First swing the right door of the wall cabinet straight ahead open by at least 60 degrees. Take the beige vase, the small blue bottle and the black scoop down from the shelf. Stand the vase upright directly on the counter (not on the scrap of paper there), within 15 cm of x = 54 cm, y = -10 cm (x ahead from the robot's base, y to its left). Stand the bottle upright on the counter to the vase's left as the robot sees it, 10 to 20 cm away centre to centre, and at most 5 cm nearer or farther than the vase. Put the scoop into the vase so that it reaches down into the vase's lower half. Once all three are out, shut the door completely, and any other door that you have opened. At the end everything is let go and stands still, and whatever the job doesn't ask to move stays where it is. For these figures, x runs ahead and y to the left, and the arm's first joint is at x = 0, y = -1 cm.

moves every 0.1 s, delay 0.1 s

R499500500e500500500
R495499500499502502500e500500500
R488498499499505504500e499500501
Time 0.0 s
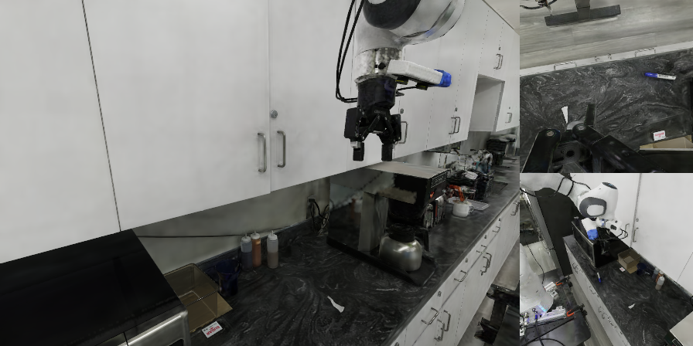C513 R558523381496598483412488454088e623412300

R479497499498509508500e499500501
R471495501497513511500e498500502
R464493502496517513500e497500503
R460491504496521514500e496500503
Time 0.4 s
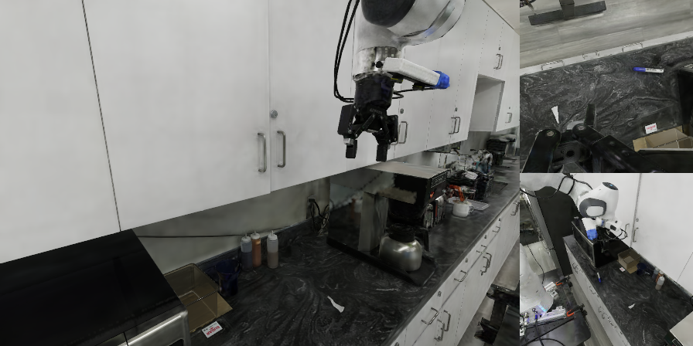C513 R553522380487597481410480460088e623412300

R455488507495524516500e496500504
R452485510493527517500e495500504
R452483514492530518500e495500505
R452480518490532519500e494500506
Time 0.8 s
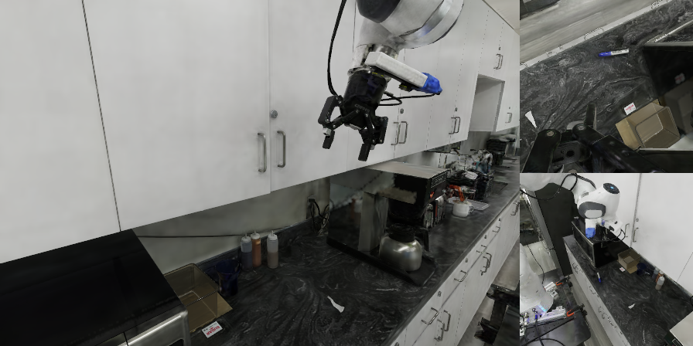C513 R540518382466592481409463483088e622412300

R453477523489535520500e494500506
R456475528487537520500e493500507
R460474532486538520500e493500507
R465474536484539520500e493500507
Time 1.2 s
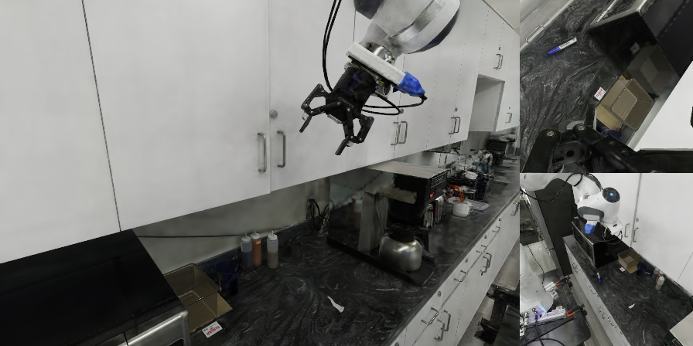C513 R528512388442581488419444518088e621412301

R470475539483540519500e492500508
R476476542481541519500e492500508
R482479543480542519500e492501508
R489482543479542518500e492501508
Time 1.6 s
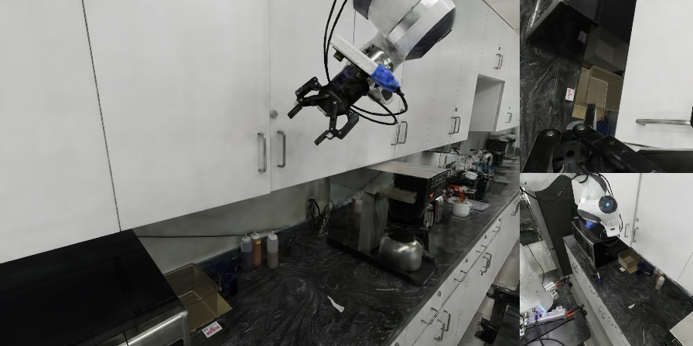C513 R520505398424565503447436556088e620412303

R495486542477541518500e492501508
R500490540477540517500e492501508
R504494538476539517500e492501508
R508499535476537516500e492501508
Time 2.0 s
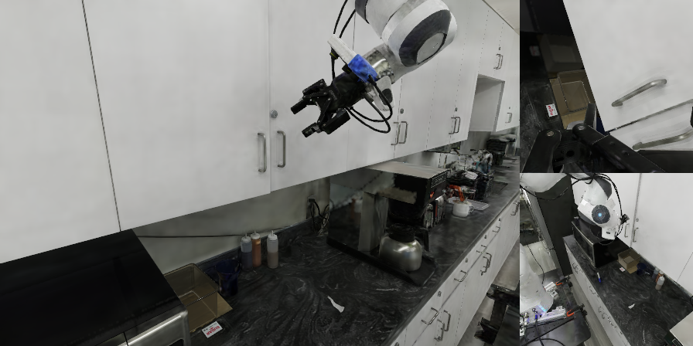C513 R520501409418553523488444582088e619412304

R510503530476536516500e492501508
R512506527477534515500e492501508
R513508522477532514500e493501507
R514509519478530512500e493501507
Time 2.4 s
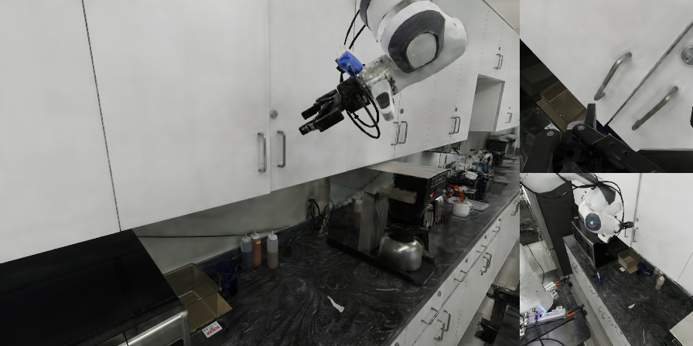C513 R524503417422547541526465590088e617412305

R513509515480527511500e494501506
R511509512482524510500e494501505
R509508509484521509500e494501505
R507507507486517507500e495501505
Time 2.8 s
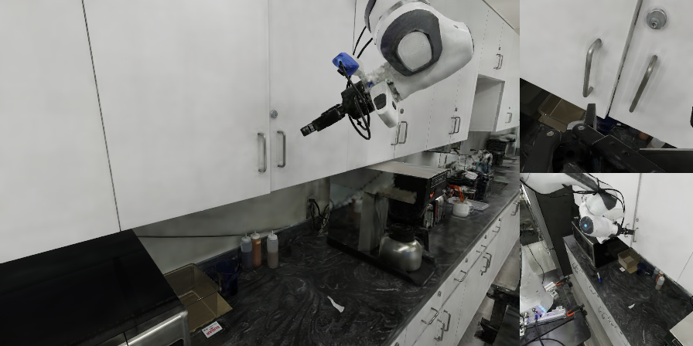C513 R529506419428547551551486585088e616412306

R505505507489514506500e495501505
R503503506492511504500e496501504
R501501506495507503500e496501504
R499499505496505502500
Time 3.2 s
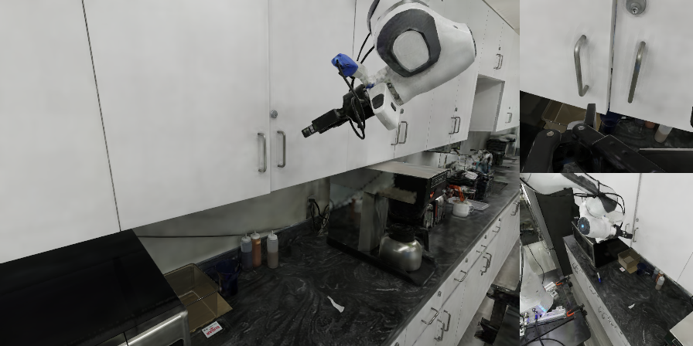C513 R531508420431548555561497579088e616412307

R498498505497504501500
R498498505498503501500
R498498505498503500500
R499498505
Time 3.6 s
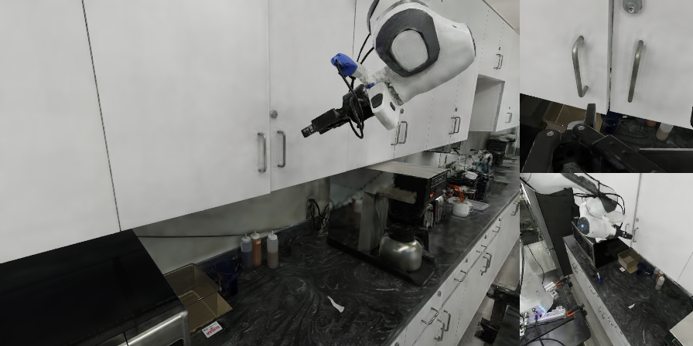C513 R531508420432548555563499578088e616412307

R499499504
R500500502
hold
hold
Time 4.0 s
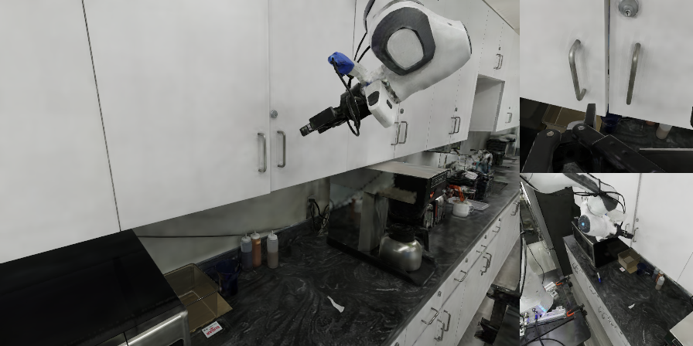C513 R530508421433549556564500577088e615412308

hold
hold
hold
R493506506501500500460
R484513513501500500460
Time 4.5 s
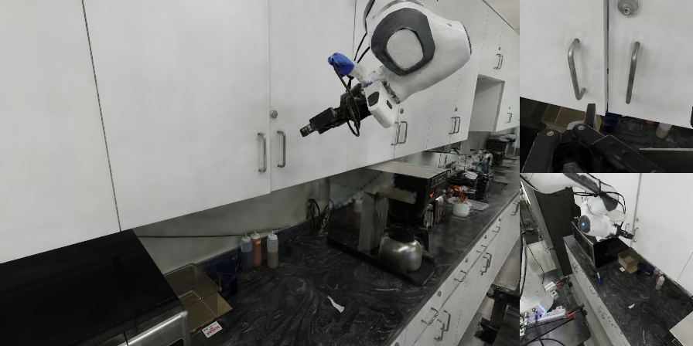C513 R531508421433549556564500577087e614413309

R475521521501499500460
R469528527501499499462
R470528528502498499472
R470526528502498499482
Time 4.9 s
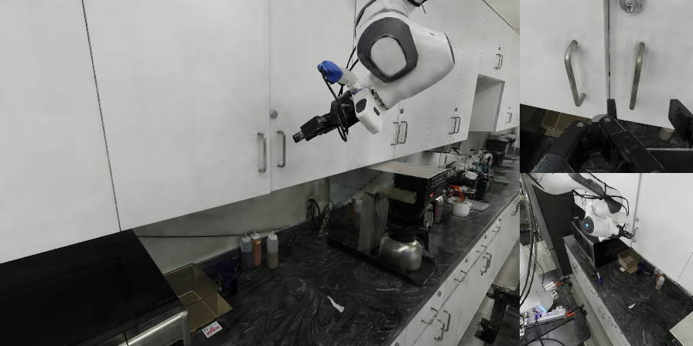C513 R525513425434550556565502576049e610414314

R472523527503498500492
R476517523503498500500
R479513520503498500500
R484508515503498500500
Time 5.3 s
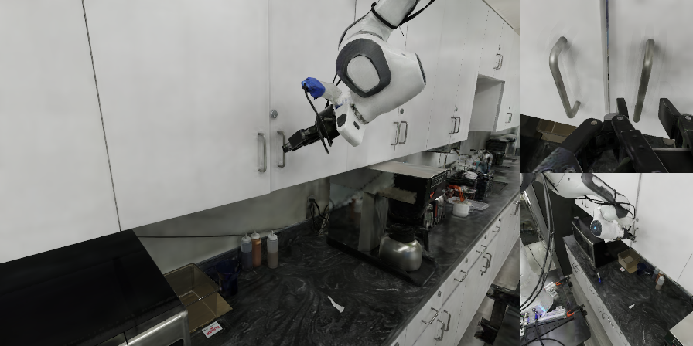C513 R518520431434550556565502576036e603417323

R488504511503498500500
R491501507503498500500
R494499504503498500500
R496498502503498500500
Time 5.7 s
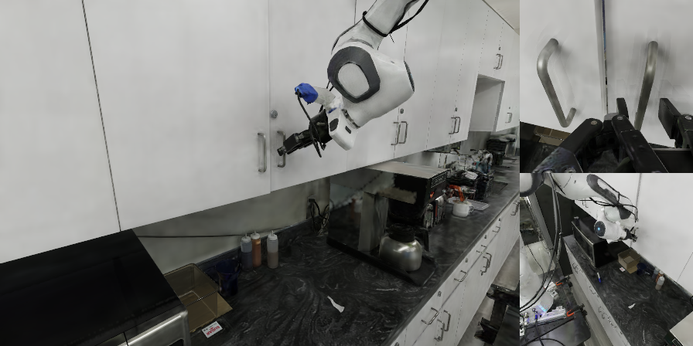C513 R516522434434550556565502576036e600419327

R498497500503498500500
R498497500503498499464
R498498500503498500464
R499498500503499500468
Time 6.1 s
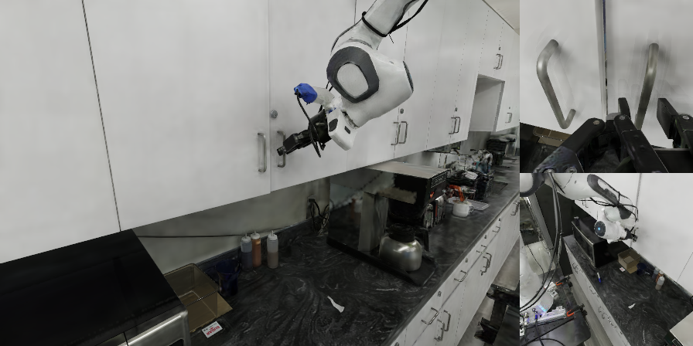C513 R515522434434550556565502576028e600420327

R499498500502499500478
R499498500502499500488
R500498500502499500492
R500498500502499500492
